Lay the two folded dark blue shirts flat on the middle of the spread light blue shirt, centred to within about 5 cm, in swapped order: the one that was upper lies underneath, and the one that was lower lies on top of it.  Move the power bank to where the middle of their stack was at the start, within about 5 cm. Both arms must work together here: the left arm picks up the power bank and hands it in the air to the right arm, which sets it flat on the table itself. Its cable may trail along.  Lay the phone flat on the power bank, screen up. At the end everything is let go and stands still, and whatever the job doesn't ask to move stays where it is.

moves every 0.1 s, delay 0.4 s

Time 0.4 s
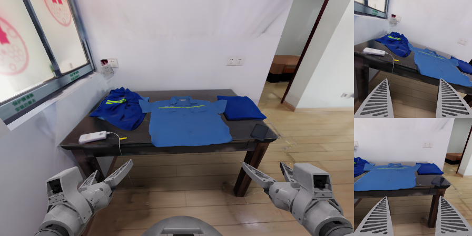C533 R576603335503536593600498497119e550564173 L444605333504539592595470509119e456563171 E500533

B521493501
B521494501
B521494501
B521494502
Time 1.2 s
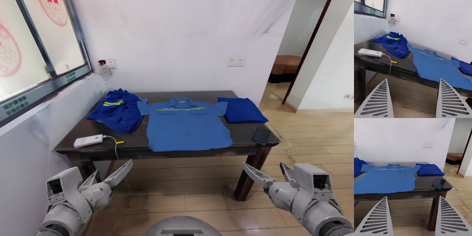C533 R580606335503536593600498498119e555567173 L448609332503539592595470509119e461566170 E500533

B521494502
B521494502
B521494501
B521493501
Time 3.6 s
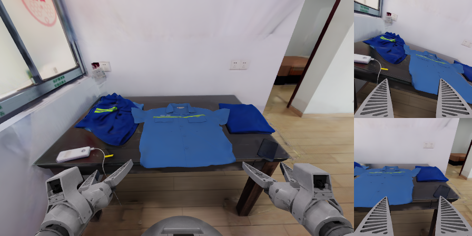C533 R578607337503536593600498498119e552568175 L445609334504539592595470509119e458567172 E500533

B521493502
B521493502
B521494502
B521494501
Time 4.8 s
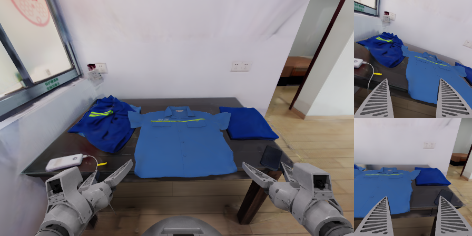C533 R575600336503536593600498497119e549562174 L443603334504539592595470509119e456560172 E500533

B521494501
B521494501
B521493501
B521493501
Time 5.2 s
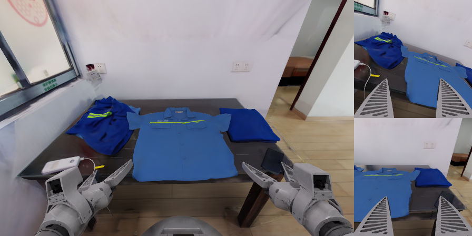C533 R573606332503536593600498497119e547567170 L441608330504539592595470509119e453566168 E500533

B521493502
B521493502
B521493502
B521493501
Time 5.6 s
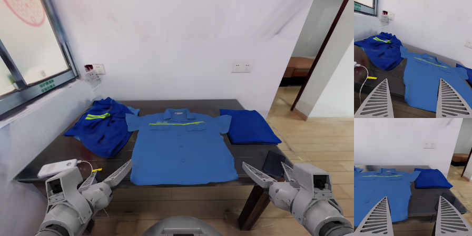C533 R577603337504536593600498497119e549564175 L444605336504539592595470508119e456563173 E500533

B521494501
B521494501
B521494501
B521493501
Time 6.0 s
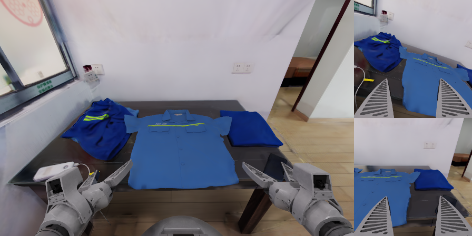C531 R578599338503536593600498498119e552560176 L445601336503539592595470509119e459559174 E500533

B521493502
B521493502
B521493501
B517495501
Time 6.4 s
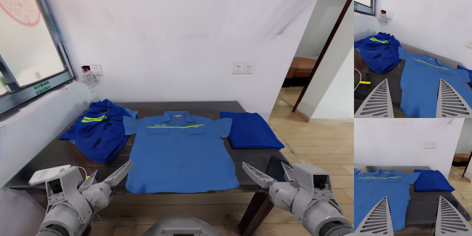C532 R575601341503536593600498497119e549563179 L442604339504539592595470509119e455562177 E500533

B512496501
B507497501
hold
hold
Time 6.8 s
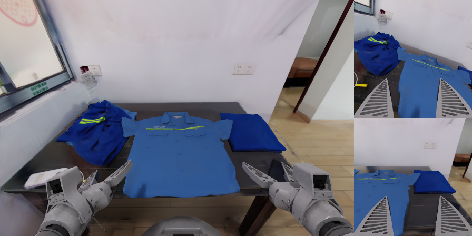C533 R576603336503536593600498497119e550564174 L444606334504539592595470509119e456563172 E500533

hold
hold
R503501506501497497493
R506503513502494495493
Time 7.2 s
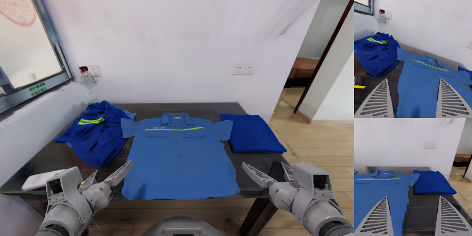C533 R574600339503536593600498498119e550562177 L442603336503539592595470509119e455560174 E500533

R511508529505488490490
R516510541507484486493
R518509550509481484490
R519509553509479482493
R520509554509479482490
R521508554510479481493
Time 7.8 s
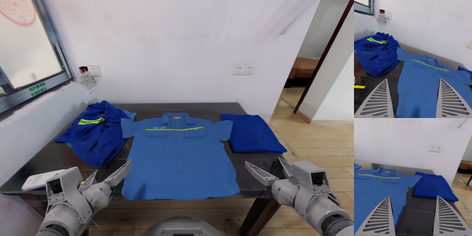C533 R579603346496533594599487509106e558572183 L442603336503539592595470509119e455560174 E500533

R523508554510479481490
R524508554510479480493
R524508553509480480490
R525506554509480481493
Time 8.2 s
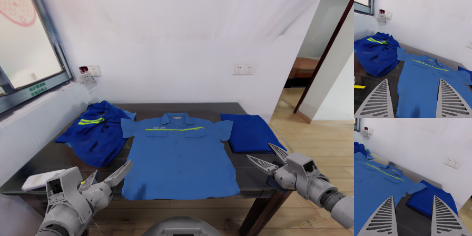C533 R585609366475526593587462533092e581587204 L442603336503539592595470509119e455560174 E500533

R524503550509481482489
R520496535507488487493
R519493532506491490500
R512500524504491491500
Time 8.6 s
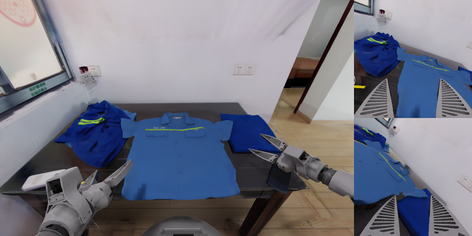C533 R593615385455524586561438549078e599591234 L442603336503539592595470509119e455560174 E500533

R518496522500493487492
R521499519496495483492
R522501506490500481487
R521501494484505481492
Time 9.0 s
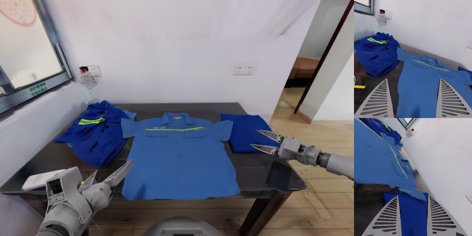C533 R599619397444527578540426554068e605587263 L442603336503539592595470509119e455560174 E500533

R517511482480507479488
R517514479479507479492
R518512480480507480487
R519508482481508480492
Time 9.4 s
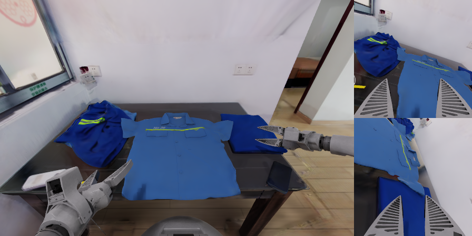C533 R606618404450546573521424562053e610579273 L442603336503539592595470509119e455560174 E500533

R518505485482508480492e517472511
R517498489484507482500e516469520
R519491495489505486500
R514488501494504490500
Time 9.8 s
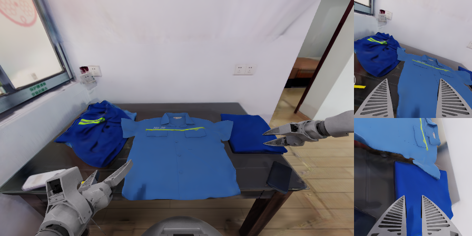C533 R613624397475577559508441580035e618574265 L442603336503539592595470509119e455560174 E500533

R505492502498502495500
R500495503e504492502
Re504493499
R502498500
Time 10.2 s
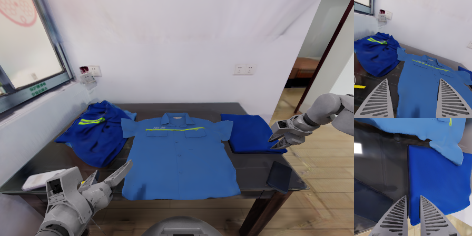C533 R619627391498591542504458591029e622566270 L442603336503539592595470509119e455560174 E500533

hold
hold
hold
hold
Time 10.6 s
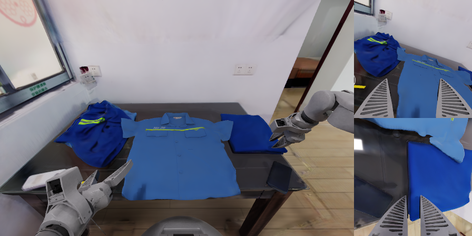C533 R620626392502591541504459591029e623564272 L442603336503539592595470509119e455560174 E500533

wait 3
R498506502499500500500
R496512505498500501500
R494520512497501501500
R490528517496500500500e487504525
R488526519497500500500e488501524
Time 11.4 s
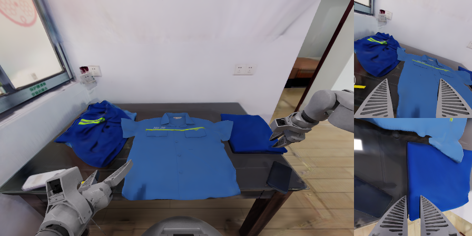C533 R619626392501591541504459591029e622564273 L442603336503539592595470509119e455560174 E500533

R494515522500501500500
R497511516
R498510509
R500506505e501495505
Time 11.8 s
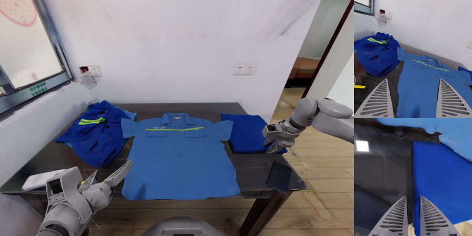C533 R615639394501594534504466594029e618567278 L442603336503539592595470509119e455560174 E500533

R501504503e504492504
R504497504500500500470
R503497503500500500470
R501499501500500500488
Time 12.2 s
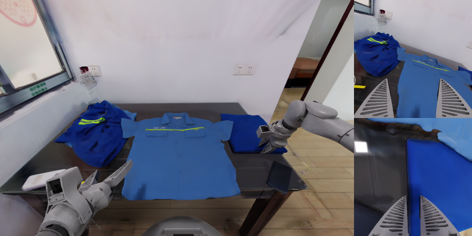C533 R613645399500594534505466594029e615568283 L442603336503539592595470509119e455560174 E500533

R500500500500500500490
R500500500500500500490
R500500500500500500490
hold
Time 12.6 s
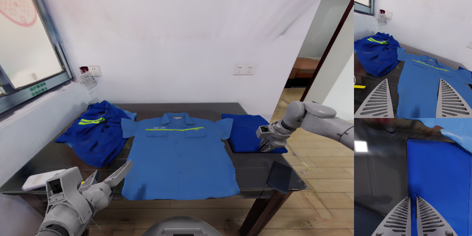C533 R614645400501594534505466594010e616566284 L442603336503539592595470509119e455560174 E500533

hold
hold
hold
hold
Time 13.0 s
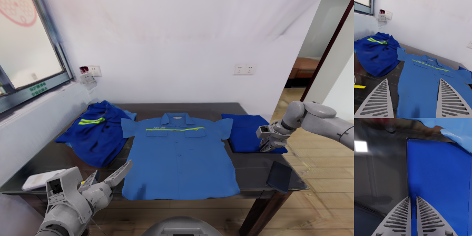C533 R614645400501594534505466594010e616566284 L442603336503539592595470509119e455560174 E500533

R501491500502500500490
R503483500504499500490
R508467501509499499490
R511455499512499499490
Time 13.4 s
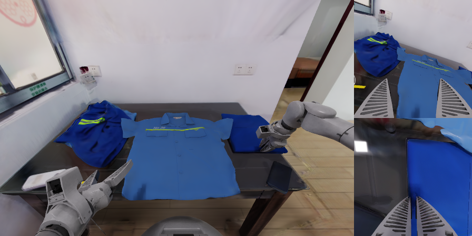C533 R614645400501594534505466594010e616566284 L442603336503539592595470509119e455560174 E500533

R514448497514499498491
R514448495514499498491
R511446494516499498491
R509445493517499497491
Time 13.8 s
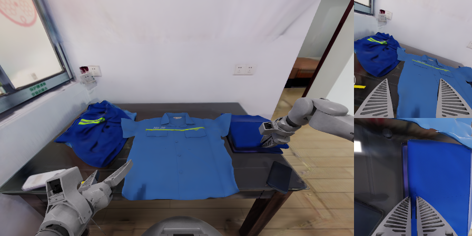C533 R614634401499590543504457590010e621562278 L442603336503539592595470509119e455560174 E500533

R503448489518499497490
R497446486521499499491e489545451
R501436485524500499491e485554449
R505437483524500501491e483547453
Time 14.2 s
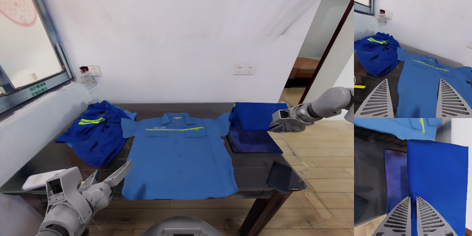C533 R618607404499577564504436577010e630550263 L442603336503539592595470509119e455560174 E500533

R499448488521499502491
R495444496520498501491
R497439499520499500492
R498438500521499499492
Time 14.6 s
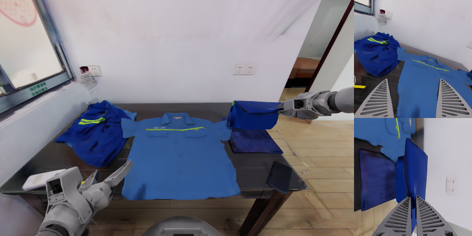C533 R618579403500554584501416554009e628559250 L442603336503539592595470509119e455560174 E500533

R498453499516499499492
R499467499510499500492
R500482499505500500492
R500489500503500499492
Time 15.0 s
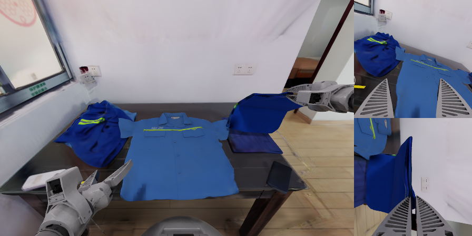C533 R617556401497528596501404528009e623569241 L442603336503539592595470509119e455560174 E500533

R500493500
R501494500
R501495500
R501495500
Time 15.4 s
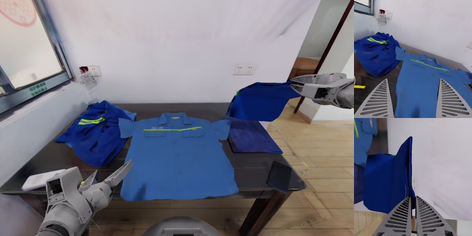C533 R617546400496517599502401517009e621572239 L442603336503539592595470509119e455560174 E500533

R500496500
R500497500
hold
hold
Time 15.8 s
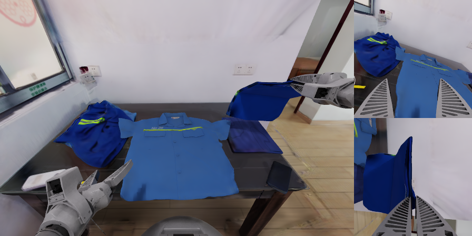C533 R617546400496516599501401516009e621572239 L442603336503539592595470509119e455560174 E500533

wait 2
R491498501
R481497502501499500492
R462496505502498501492
R449493507503497501492
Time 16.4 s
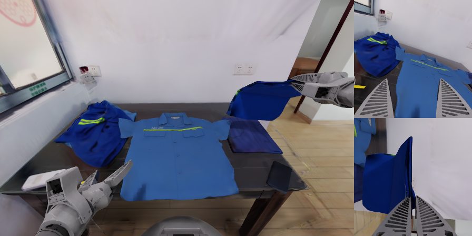C533 R617545400497516599501401516009e621572239 L442603336503539592595470509119e455560174 E500533

R439489507504496500492
R438487508504496500492
R435486508504496500492
R437483508504497500492
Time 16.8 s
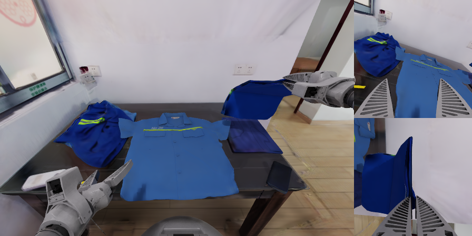C533 R606544402494514599501401514009e621572241 L442603336503539592595470509119e455560174 E500533

R438482509504497500492
R440480511505498499492
R445483515504500499492
R448480519505501499492e475512565
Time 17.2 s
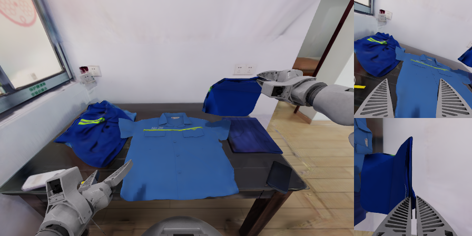C533 R579542404488510599501401510009e623569250 L442603336503539592595470509119e455560174 E500533

R444481523504502501492e459524569
R437487525502502502492e448525569
R438489525502502502492e443520561
R441493524501501502492
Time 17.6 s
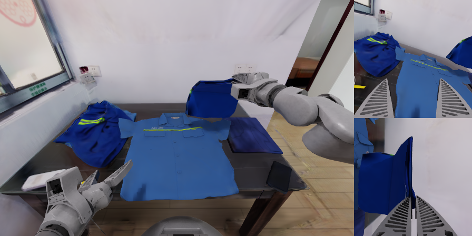C533 R555545408485510598499401510009e622566267 L442603336503539592595470509119e455560174 E500533

R445502523500501502492
R445507522499502502492
R444508521498502501492e432513522
R442509521e429513514
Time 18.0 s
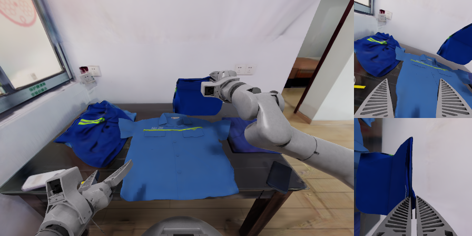C533 R532545416487509599498400509009e603575289 L442603336503539592595470509119e455560174 E500533

R445519518497501501492
R450524515496501500492
R466521512495501500492
R479523509495500500492e470504496
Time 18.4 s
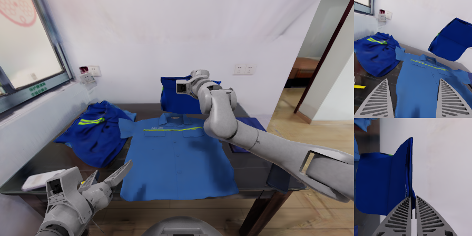C533 R511547426490509599499400509009e581578301 L442603336503539592595470509119e455560174 E500533

R488529497494500500492e482510489
R491535484493500500492
R496534466492500500492
R501530453493500500492
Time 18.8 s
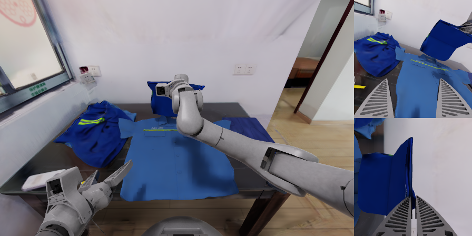C533 R495555432491515599499401515009e562580303 L442603336503539592595470509119e455560174 E500533

R504533448494500500492e505526466
R505537447494500500492e500532455
R501550445492499500492
R500555448492499500492
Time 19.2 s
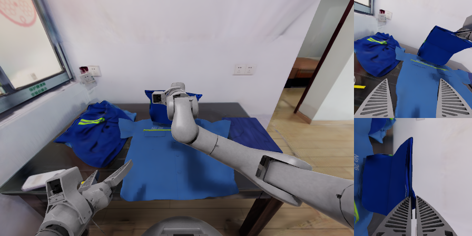C533 R492566423491523597499403523009e559584298 L442603336503539592595470509119e455560174 E500533

R502557452493500500492e499525442
R503558455492500500492e495524435
R500565455490499500492
R500564458490499500492
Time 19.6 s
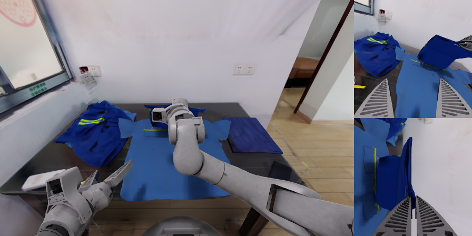C533 R494577404492528596498404528009e561593284 L442603336503539592595470509119e455560174 E500533

R502563464491500499492e498508450
R503564468490501499492e494506450
R499567469489500499492
R499564473489499500492
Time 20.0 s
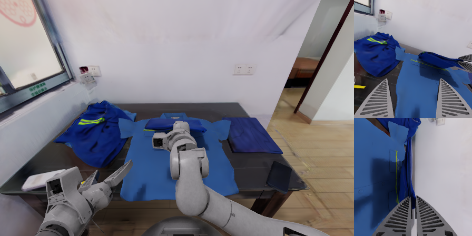C533 R495598388491536593498407536009e562601264 L442603336503539592595470509119e455560174 E500533

R501554479492500500492
R501548483493500499492e497500479
R500543485493500499492e494500481
R498540485494500500492
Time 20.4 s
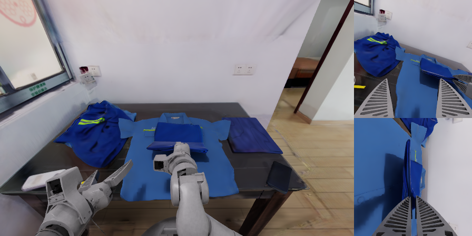C533 R496619378492546589497411546009e562603249 L442603336503539592595470509119e455560174 E500533

R498531488495500500492
R500522491496500500492
R500513494
R500509495
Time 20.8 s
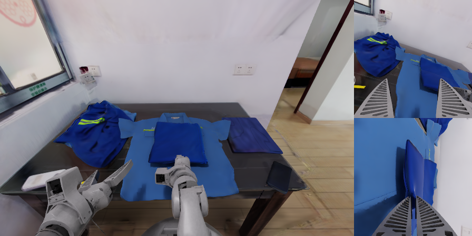C533 R497635373493552585496415552009e562603244 L442603336503539592595470509119e455560174 E500533

R501508495
R501508495
R501505497
R500503498
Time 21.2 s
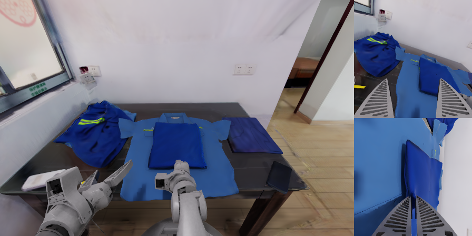C533 R496640372492554584496416554009e561603242 L442603336503539592595470509119e455560174 E500533

R500502499
hold
hold
hold
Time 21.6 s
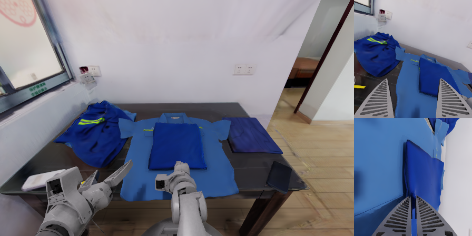C533 R497642371492555583496417555009e562603242 L442603336503539592595470509119e455560174 E500533

R500500499500500500522
R500500499500500500522
R500500500500500500518
hold
hold
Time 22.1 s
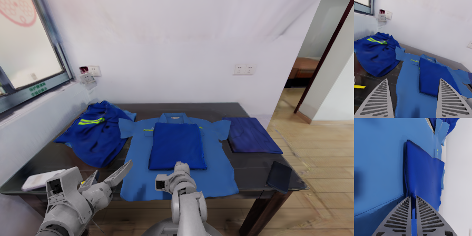C533 R497642371493555583496417555010e562603242 L442603336503539592595470509119e455560174 E500533

hold
hold
R500498495500499500500
R501496490500498500500
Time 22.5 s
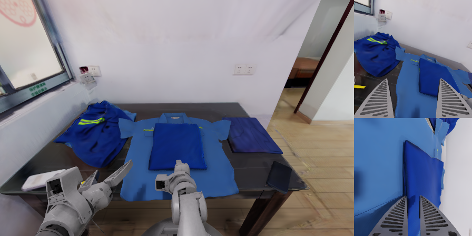C533 R497642371493555583497417555029e562603242 L442603336503539592595470509119e455560174 E500533

R504491483500496500500
R508487480500495500500
R522484490499498501500
R535484501498501502500
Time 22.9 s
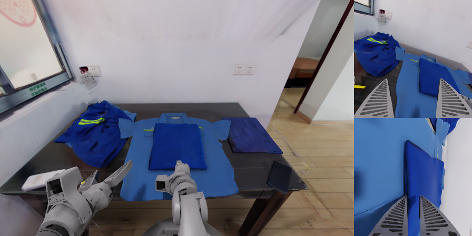C533 R497642369492556583496417556029e563603241 L442603336503539592595470509119e455560174 E500533

R547483516498504504500
R553483524497505504500
R556481529497506504500e523495514
R555479531497506504500e520495515
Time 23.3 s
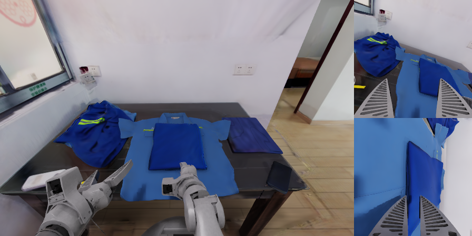C533 R504638364489557581496418557029e572602239 L442603336503539592595470509119e455560174 E500533

R554481528496505504500
R554481528497505504500
R555480529497505503500
R556482528496505502500
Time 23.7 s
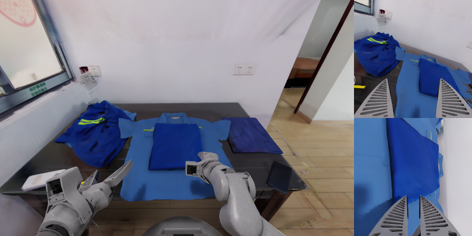C533 R526632375492561579507422562029e583600244 L442603336503539592595470509119e455560174 E500533

R558487522494503500500
R561493516491500498500
R564499510489498496500e543469523
R566502507488497494500e546463523
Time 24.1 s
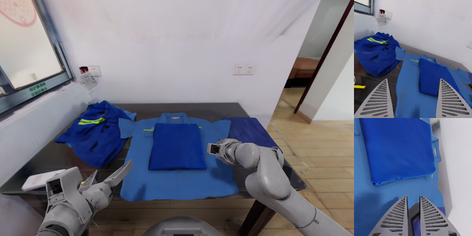C533 R549626385494567574517427566029e592597251 L442603336503539592595470509119e455560174 E500533

R572499508488497492500
R571499507487496493500
R566500507488496494500e528461523
R564499507489497494500e525460524
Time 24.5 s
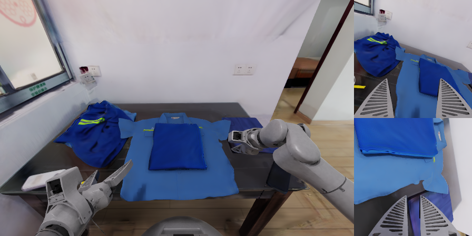C533 R572627390495577563516438577029e604588260 L442603336503539592595470509119e455560174 E500533

R552494508493498494500
R536491508496499496500
R514495505
R504495504e505490504
